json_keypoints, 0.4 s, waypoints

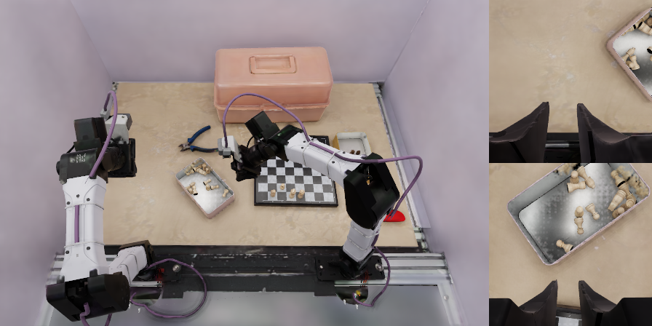R 263 33 123, -9 71 -70, 99 11 -2, 21. L 233 336 224, 58 1 -82, 0 -100 -2, 29. Camera -162 13 956, 49 0 -87, -1 -100 0
{"right": {"points": [274.2, -52.4, 206.5, 242.9, 30.4, 122.9, 283.9, 34.8, 122.1]}, "left": {"points": [164.1, 334.2, 322.0, 233.0, 310.9, 223.5, 233.2, 360.1, 224.3]}}

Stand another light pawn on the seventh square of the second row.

{"right": {"points": [307.6, 64.0, 159.3, 251.0, 153.0, 98.6, 288.3, 167.7, 98.5]}, "left": {"points": [164.0, 334.2, 321.9, 233.1, 310.9, 223.5, 233.2, 360.1, 224.2]}}
